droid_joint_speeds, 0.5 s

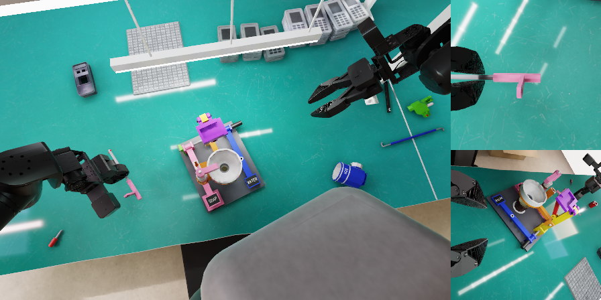R joints -59 -71 61 -98 -49 37 70, 414 -245 222, -8 73 -68, 89 -25 -37, 46. L joints -83 74 -110 -99 -31 -30 -45, 376 339 55, 8 -13 -99, -40 91 -15, 7. Camera 168 51 861, 27 -6 -96, -21 -98 0

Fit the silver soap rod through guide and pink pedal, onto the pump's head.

[0.00, 0.00, 0.00, 0.00, 0.00, 0.00, 0.00, 0.51, 0.05, 0.03, 0.00, 0.11, 0.00, -0.05, 0.23, 1.00]
